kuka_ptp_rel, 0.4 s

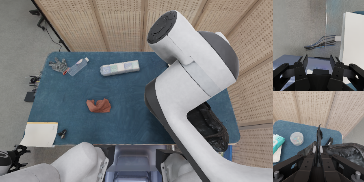R joints 23 -32 4 -134 -39 87 59, 364 -250 442, 9 -68 -73, -97 -22 8, 6. L joints 44 -2 49 -162 16 160 -62, -14 615 65, -7 0 -100, 99 8 -7, 50. Camera 134 2 851, 36 2 -93, 8 -100 0

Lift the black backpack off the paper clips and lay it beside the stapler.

R: PTP_REL {A1 -1.61, A2 -4.77, A3 -3.74, A4 -3.27, A5 -3.02, A6 1.08, A7 -3.46}
R: GRIP(0.0)
L: GRIP(50.2)
